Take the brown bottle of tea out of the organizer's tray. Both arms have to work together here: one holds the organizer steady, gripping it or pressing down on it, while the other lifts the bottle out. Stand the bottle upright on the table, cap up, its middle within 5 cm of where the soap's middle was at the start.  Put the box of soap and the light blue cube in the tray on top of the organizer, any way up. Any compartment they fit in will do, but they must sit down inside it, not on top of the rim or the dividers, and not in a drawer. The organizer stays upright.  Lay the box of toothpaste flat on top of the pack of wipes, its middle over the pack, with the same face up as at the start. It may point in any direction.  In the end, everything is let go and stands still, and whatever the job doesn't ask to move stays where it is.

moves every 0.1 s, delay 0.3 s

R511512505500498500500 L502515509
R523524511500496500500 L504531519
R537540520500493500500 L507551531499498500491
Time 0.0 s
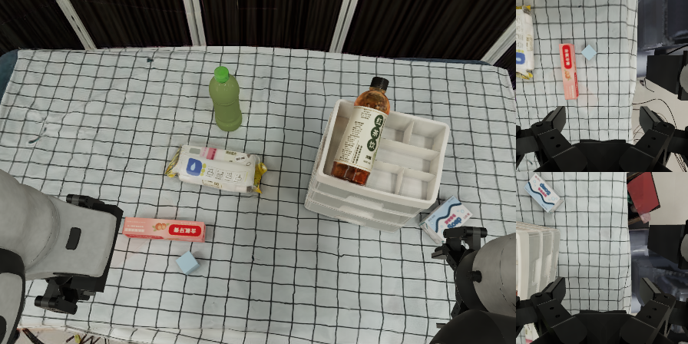C568 R562638263498600502493502400085e554558144 L441641274501600501490501401085e429557155

R541545525500491500500 L509557536499498500491
R541545530500488499500 L509557537500498500489
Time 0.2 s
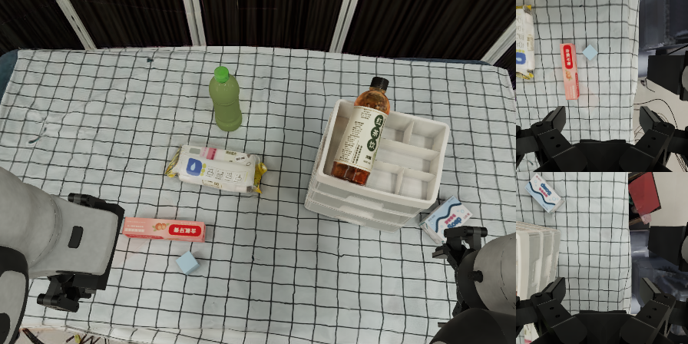C568 R565641264498600502495502400085e554557146 L441644275501600502490502401085e429556158

R540543532500486499500 L508556536500498500495
R537541538500484499500 L508556534500498500492
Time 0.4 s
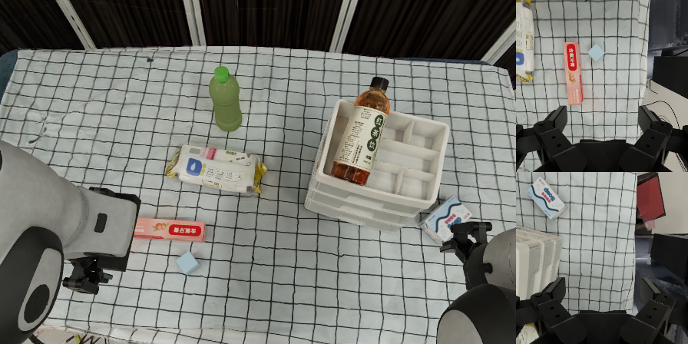C568 R572649269498600502501502400085e556553154 L443655282501600501491501400079e431552169

R536541540499482500500 L507558533499498501495
R532538545499479500500 L505551524500499501495
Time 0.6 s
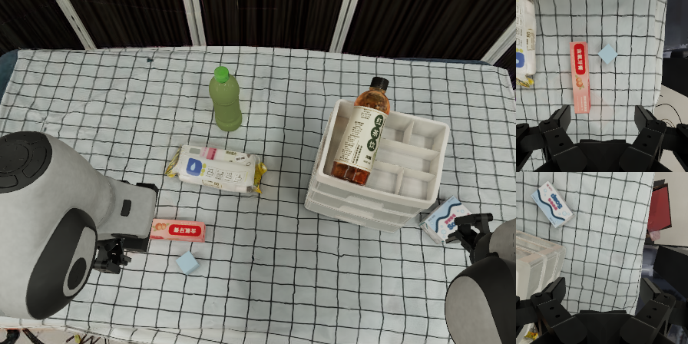C568 R581659274499600502510502401085e558550166 L444667289501600501492501400072e432549184

R531536548500477500500 L502542515
R527537548500477500500 L500519505
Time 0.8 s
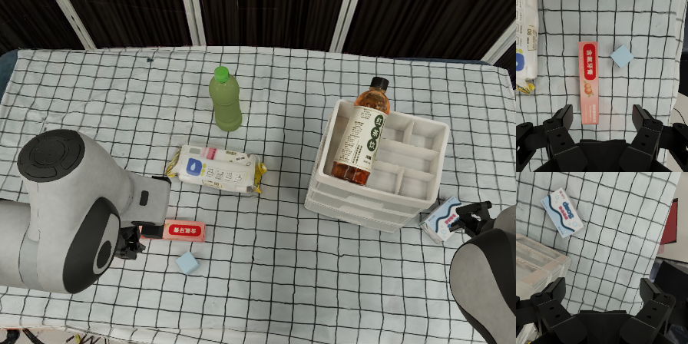C568 R589668282499600501523501403085e561549180 L446679296501600500494500400067e434550199

R526540546500477500500 L499504501
R518539533500485500500 L500496501
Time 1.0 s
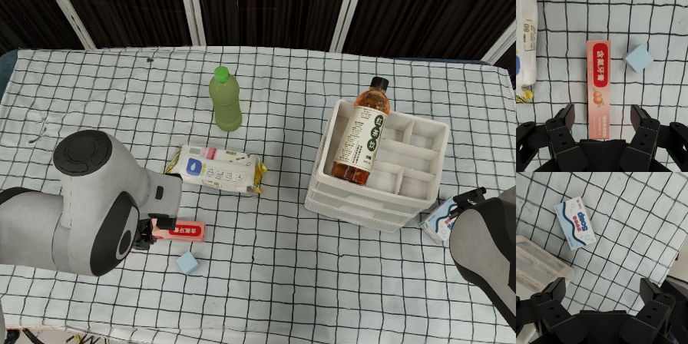C568 R595676291499600500538501408085e563551196 L447690300500600500494500400065e435552212

R511536520500492500500
R502518505500496500500
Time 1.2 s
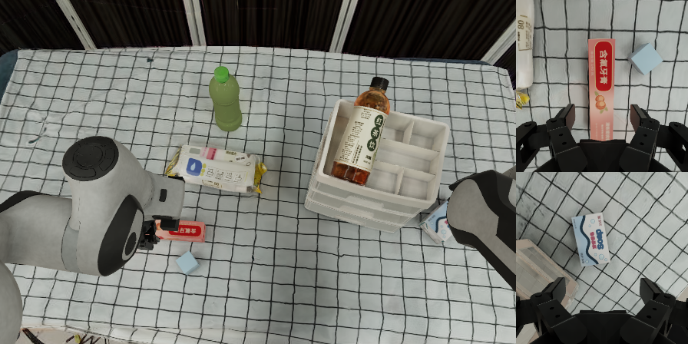C568 R600681298500600500550500413085e564553206 L447694301500600500494500400064e435553216

R500504503
R500497501
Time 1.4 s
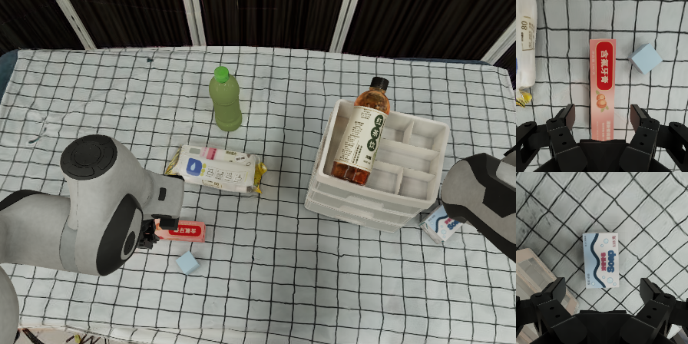C568 R604692307500600500561500421085e566560220 L447693301500600501494501400064e435552215

hold
hold
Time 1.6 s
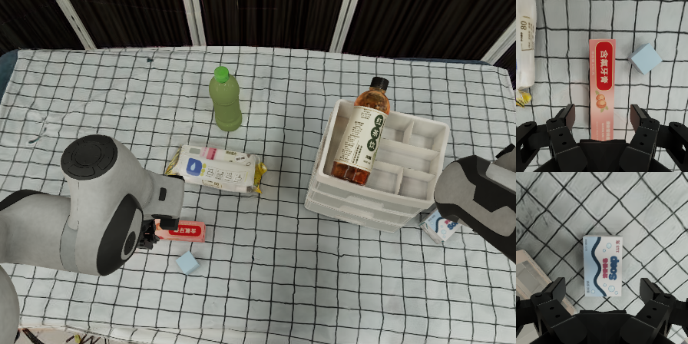C568 R605696307500600500563500422085e566562223 L447693301500600500494500400064e435552215

hold
hold
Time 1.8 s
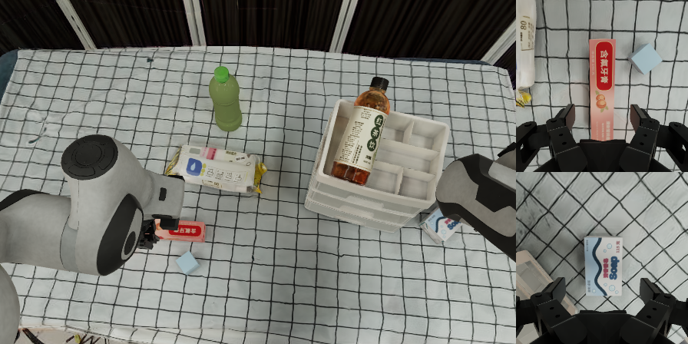C568 R605695308500600500563500422085e566561223 L447693301500600500494500400064e435553215

hold
R501511500 L500512500
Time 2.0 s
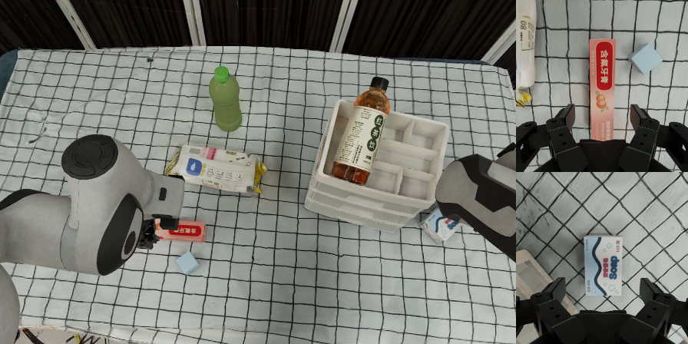C568 R605695308500600500563500422085e566561223 L447693301500600500494500400064e435553215

R501523500 L499523500
R502534501 L499534501
R502535502 L499534501
R502526502500500500488 L500526502500499500492
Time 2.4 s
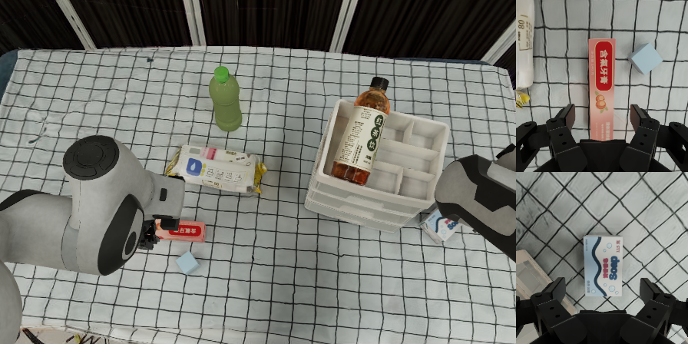C568 R605697307500600500563500422085e567562224 L447696301500600500494500400064e435553217

R501519501500500500488 L499519502500499500492
R500508501501500500460 L499508502501500500460
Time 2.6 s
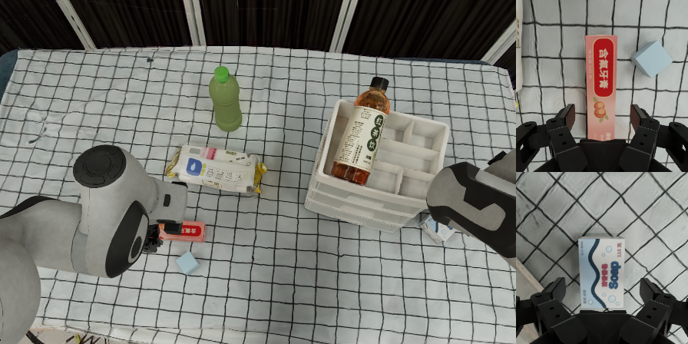C568 R605705307500600500563500422085e567566229 L447703301500600500494500400064e435556223

R499503501501500500460 L499502500501500500460
R500499500500500500460 L500499499500500500460
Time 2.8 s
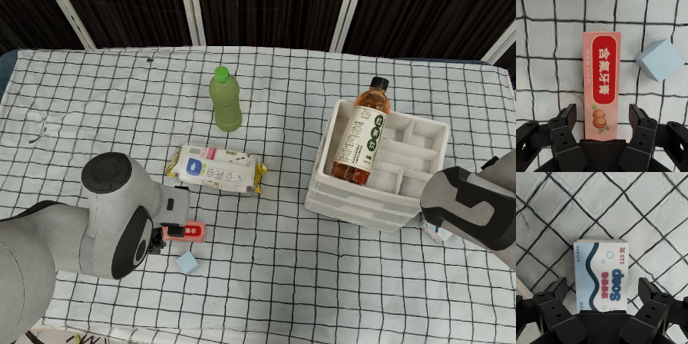C568 R605710308500600499563500422077e568568232 L447708301500600499495499400059e436558228

R500499500500499500460 L500499499500500500460
R500500499500499500460 L500500500500500500466
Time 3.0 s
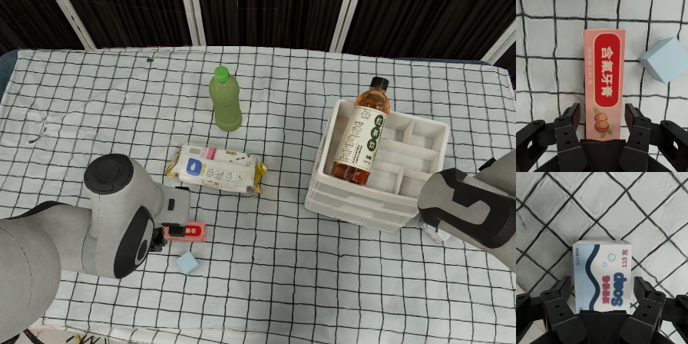C568 R605712308500600500563500422068e569569233 L447710301500600500495500400048e436559230

R500500499500500500460 L500500500500500500469
R500500499500500500460 L500500500500500500469
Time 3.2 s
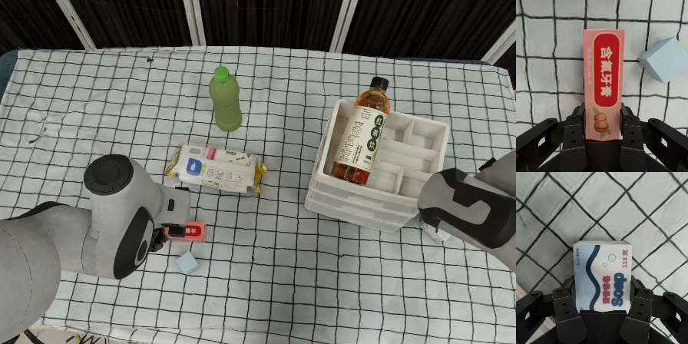C568 R605712308500600500563500423053e569569233 L447710301500600500495500400032e436559230

R501487497500503500460 L500486500500500500469
R501473494500506500490 L500471500
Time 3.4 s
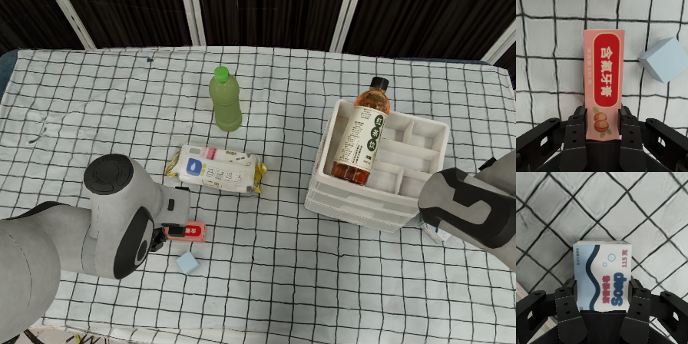C568 R605712308500600500564500423051e569569233 L447710301500600500495500400031e436559230

R503469484500517500490 L506453506
R503477476499526500490 L512448511
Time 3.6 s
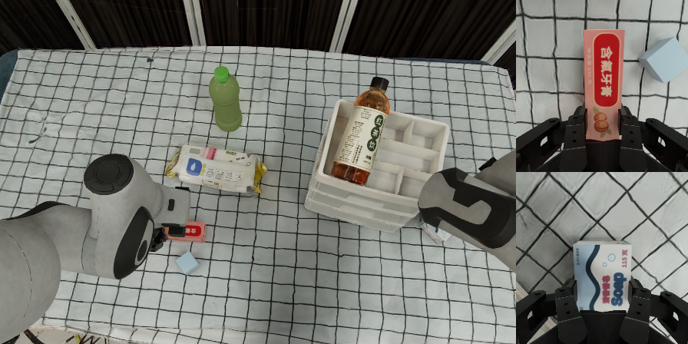C568 R605712308500600500563500422051e569569232 L447709301500600500495500400031e436558229

R504493472499528500490 L525461525
R503498475500528500490 L532473535
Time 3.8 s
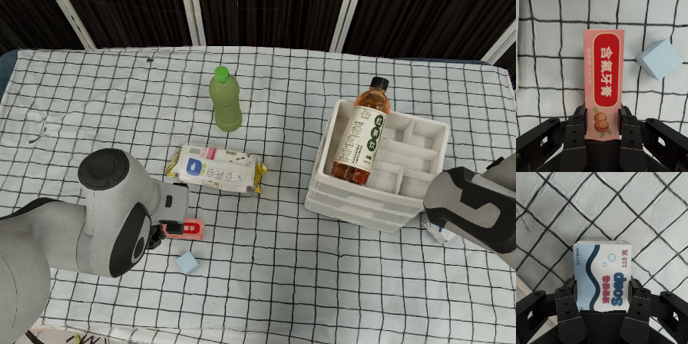C568 R606706306499600501556501417051e568566229 L447702302500600500495500400031e436556224

R503497476501528499490 L538488543
R503497474500528499490 L538495544
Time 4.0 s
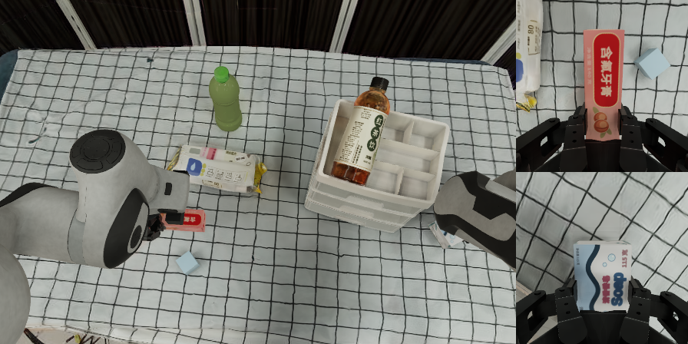C568 R607702301499600500538500408051e567562224 L450692305500600501495501400031e436554218

R503499475500528500490 L537498544
R504500476500528500490 L537499543
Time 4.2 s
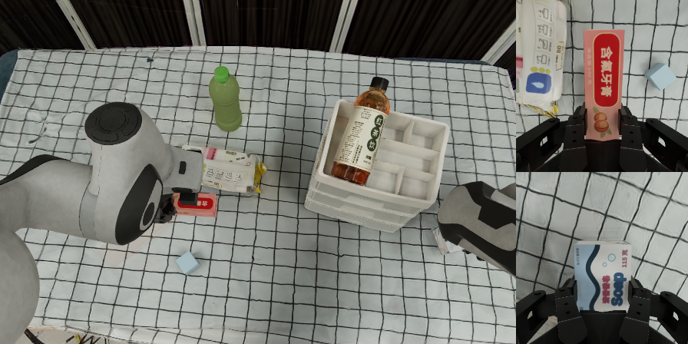C568 R608702295499600500517500402051e567561222 L457687313500600500495500400031e437554220

R504503480500523500490 L528503534
R502506484500518499490 L520508525
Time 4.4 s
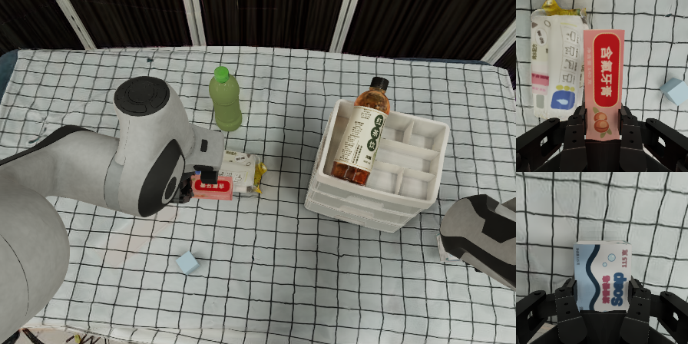C568 R609702290500600500496500400051e566559219 L465687321501600500495500400031e439558227

R500504494501509500490 L507506511
L502501504
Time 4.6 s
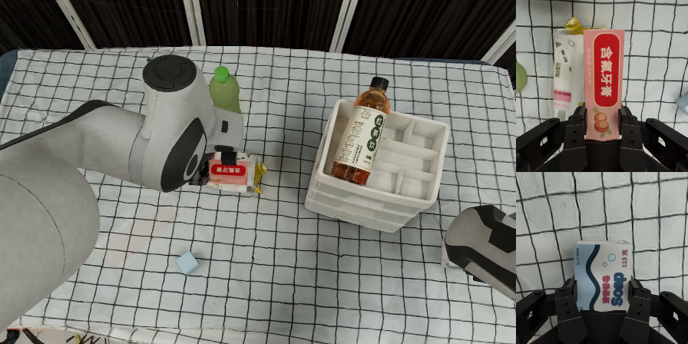C568 R610703286499600500480500402051e566558218 L471687328501600500495500400031e441561232

R500498503 L499496500
R500499502 L499497500
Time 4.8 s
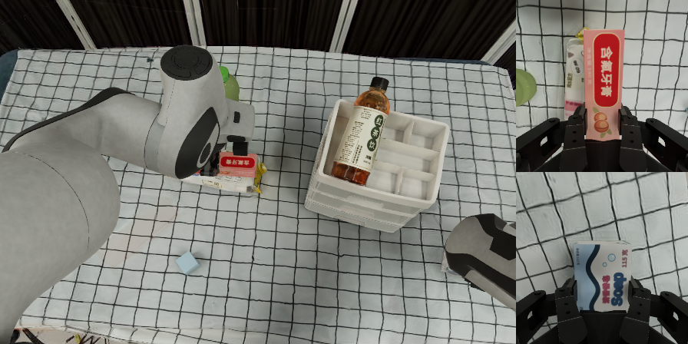C568 R610704282500600500466500406051e566558217 L476689334500600500495500400031e443564237

hold
hold
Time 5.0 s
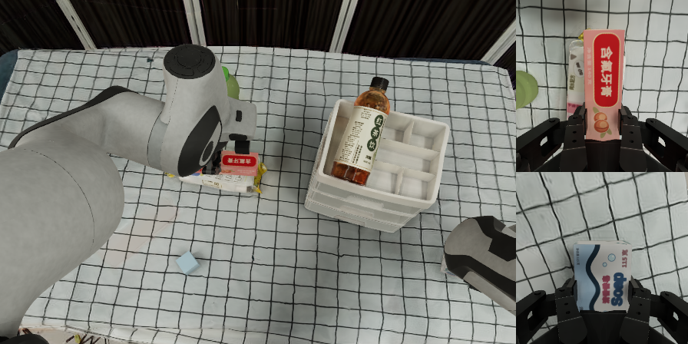C568 R610705282500600500465500406051e566558217 L476689334500600500495500400031e444565238

R500509501 L499509501
R500519500 L499519501
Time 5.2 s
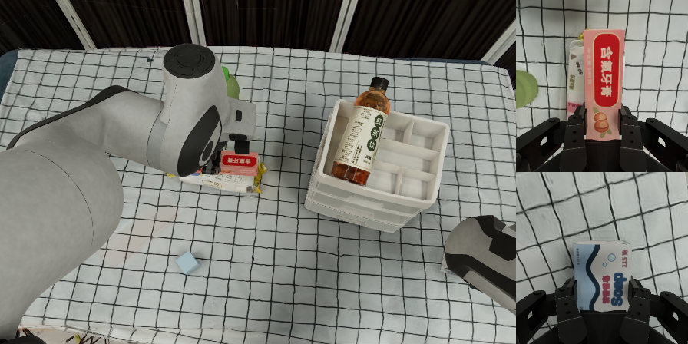C568 R610704282500600500465500406051e566558217 L476689334500600500495500400031e444565238

R501522500 L500522501
R501516501 L500516502
R500505502501500500534 L500504502501499500525
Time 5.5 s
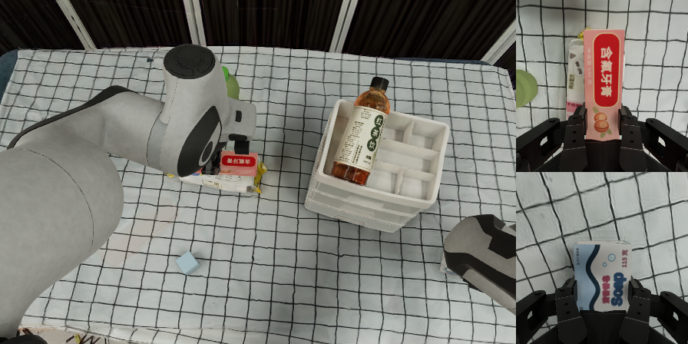C568 R610706282499600500465500406051e566559219 L476691334500600499495499400031e444566239

R500501501500500500534 L500501501501499500525
R501500500500500499534 L500500500500500500525
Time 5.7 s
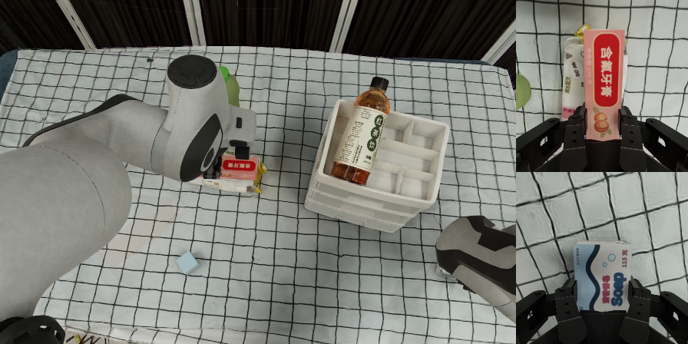C568 R610711282500600500465500406051e567561222 L476695334500600499495499400031e444567241

R501499500500500500527 L500499500500500500518
R500481500500501500518 L501484500500501500508
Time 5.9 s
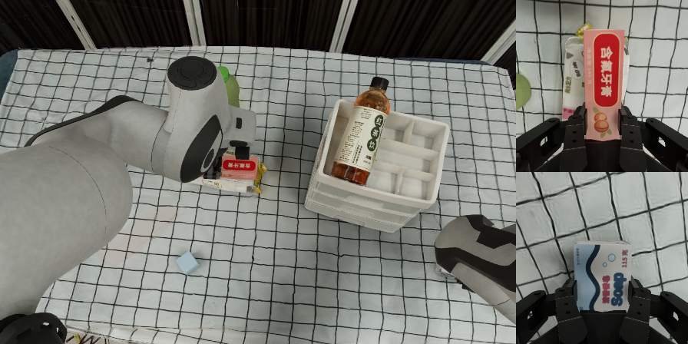C568 R610712282499600500465500406055e567562223 L476696334500600500496500400035e444568241

R499464500500501500510 L501469499
R491444503498511499500 L513455494504510496492
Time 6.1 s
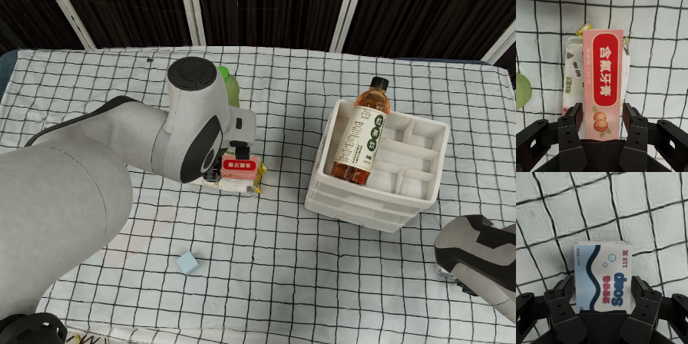C568 R610712282500600500465500406071e567562223 L476696334500600500496500400052e444567241

R483439504497520499500 L524452489509518493492
R476443509495526498500 L532461483512522490484
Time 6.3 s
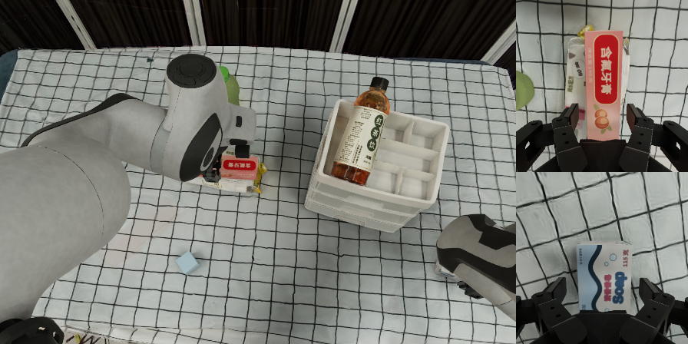C568 R610708283500600501465500406084e566560220 L476692335500600500495500400056e444566239

R474449510495531498500 L531468481512524490491
R474457512494533497500 L533474484512525489485
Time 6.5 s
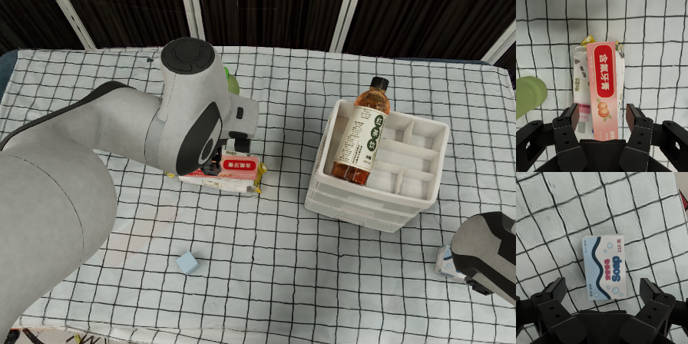C568 R608695284500600500455500411085e565555210 L480681334503600505485505401052e443562233

R472459515495532497500 L533475484512525489491
R468459519495532497500 L534477484513526489485
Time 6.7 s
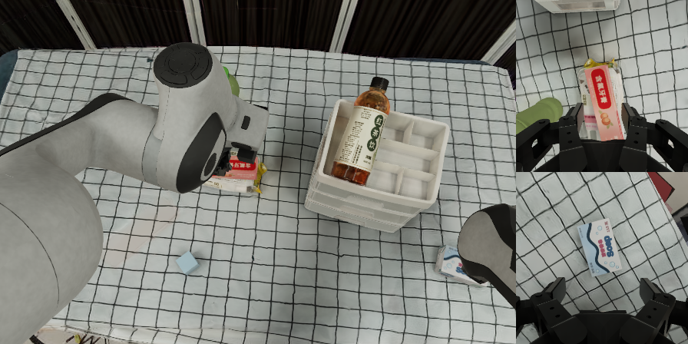C568 R603683286500600497437498423085e565552201 L487673331511599512469515406042e442557225

R467458522495532497500 L534478484513525489490
R463460528495530498500 L535480485513525488485
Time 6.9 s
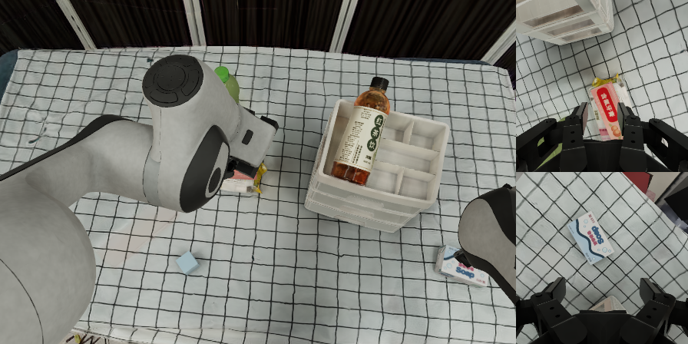C568 R599677288500600494423497436085e564551197 L492669328518597517457523413036e441555221

R460462533495529498500 L536480485512525488491
R461466538496526498500 L539482486513526489485
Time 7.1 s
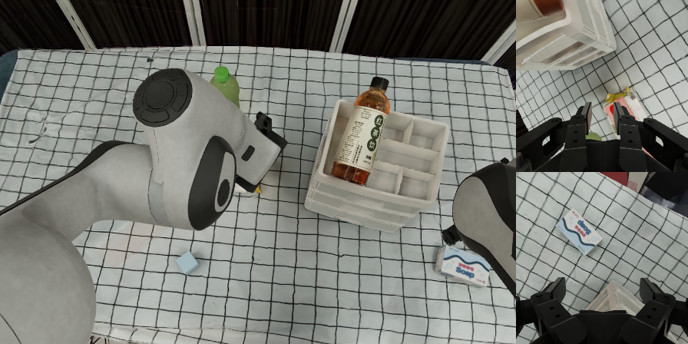C568 R592668292500600491410496456085e563551195 L499663325529593521443535425027e441553216

R460468540496522498500 L543484487513526489491
R460471542497519499500 L539497495509517492491
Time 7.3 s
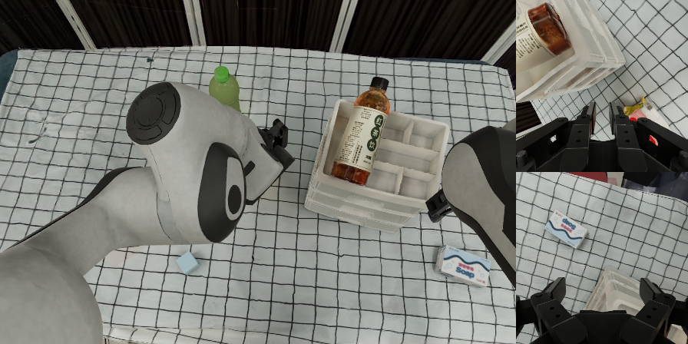C568 R582657299499599487401497483085e561551197 L509658321543587523432548444014e442552211

R461473543497517499500 L532509502505509495500
R461476546498514499500 L516511505502503499500
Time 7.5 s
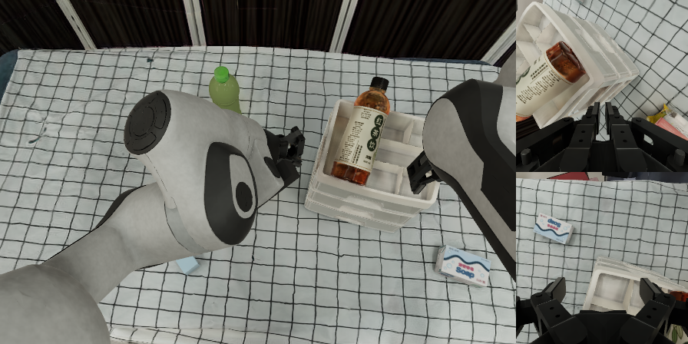C568 R573650307498599485400498502085e559552203 L517654318554581522427558464005e443552210

R461478546498512499500 L506503503
R469484540498509500500 L498497501
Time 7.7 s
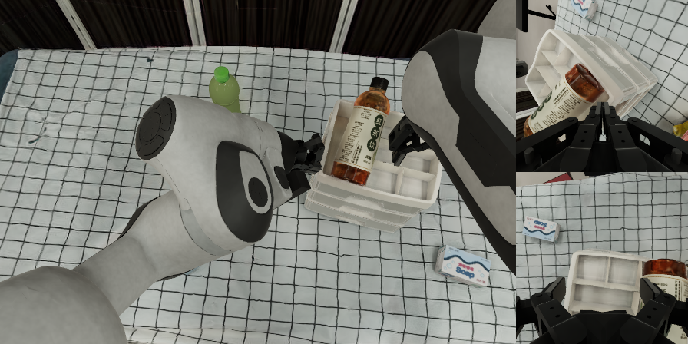C568 R564644316496599484401499515085e556554209 L525653317560577520427563475002e444553212

R475488533498506500500
R489494517499503500500 L499502499
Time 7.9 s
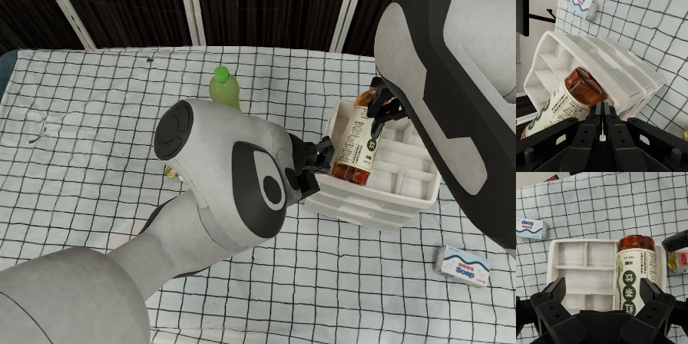C568 R556639325495598483403499525085e553558217 L528655318561577520427564477002e445554216

R498497505
R503500498
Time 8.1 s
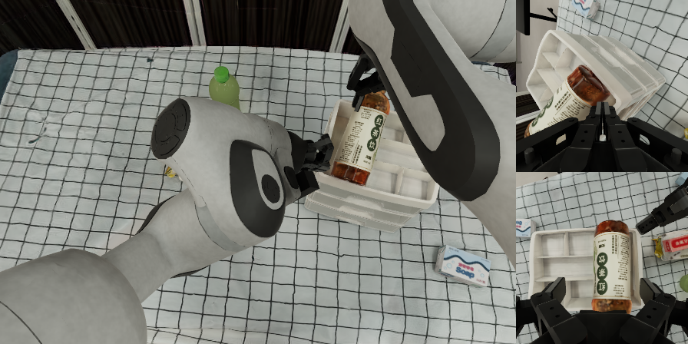C568 R549636333494598482405500530085e550562224 L528655318561577520427564477002e445554215

R502500499
hold
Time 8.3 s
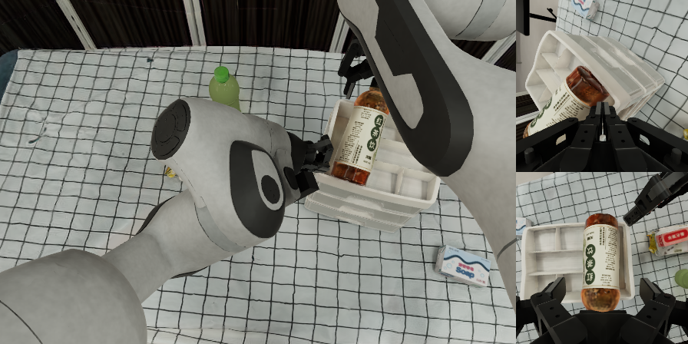C568 R547635336494598482405500531085e549565228 L528655317561577520427564477002e445554215

hold
hold
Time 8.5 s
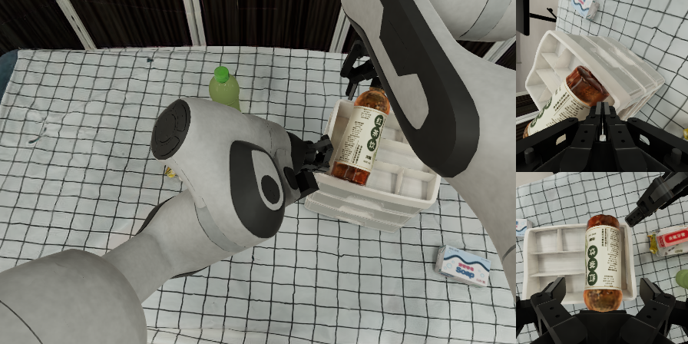C568 R547635336494598482405500532085e550564228 L528655317561577520427564477002e445554215

hold
R500515497 L501507500
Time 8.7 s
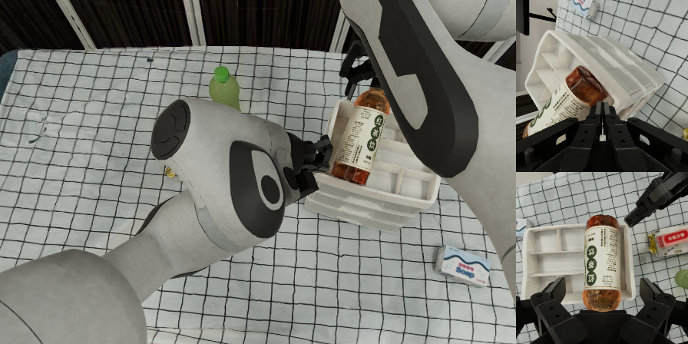C568 R547635336494598482405500532085e550564228 L528655317561577520427564477002e445554215

R499530495 L501514500
R498543493 L501514500
R497542493 L501508501
